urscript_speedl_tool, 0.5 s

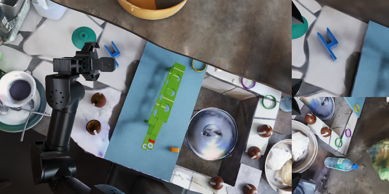R 810 898 -243, -15 60 79, 99 2 17, 94. L -65 1053 284, 31 90 31, 2 33 -95, 94. Camera 1380, 12 98 13, 99 -12 0

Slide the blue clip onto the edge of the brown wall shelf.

speedl(in_tool([0.000, 0.000, 0.000, 0.00, 0.00, 0.00]), a=5) # right
rq_move(0) # right
speedl(in_tool([0.074, -0.024, 0.143, -0.17, -0.60, 1.08]), a=5) # left
rq_move(0) # left
